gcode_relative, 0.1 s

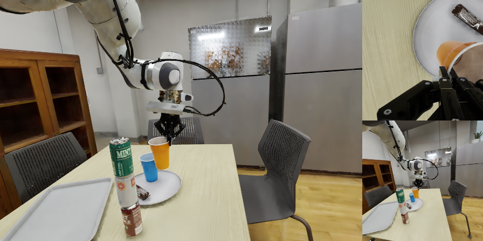R 674 -48 217, 0 13 -99, -4 99 13, 5. Camera -16 -327 485, 93 30 -24, 28 -96 -8

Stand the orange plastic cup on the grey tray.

G91 G1 X0.3 Y0.3 Z0.2 A0.0 B0.0 C0.0 S0.3
